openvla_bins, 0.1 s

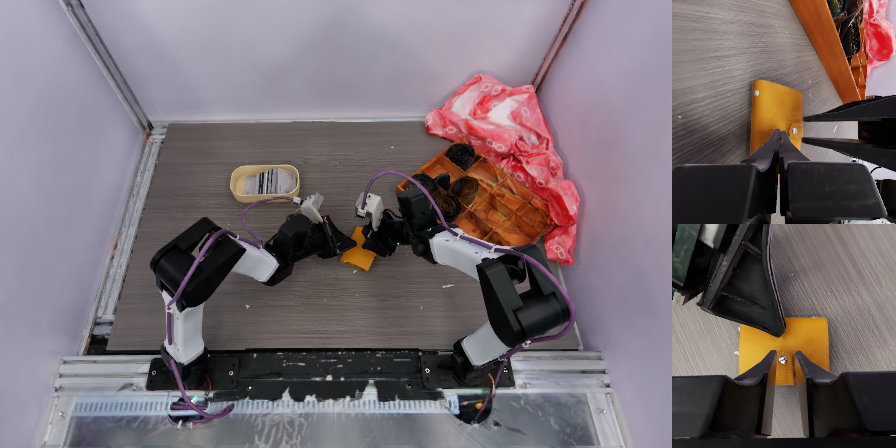R 76 43 1018, -73 2 68, 40 -80 45, 21. L 37 45 1040, 75 -30 59, 57 -17 -81, 0. Camera 966, -2 -49 -87

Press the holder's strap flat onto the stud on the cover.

128 128 128 128 128 128 0 128 128 128 128 128 128 0
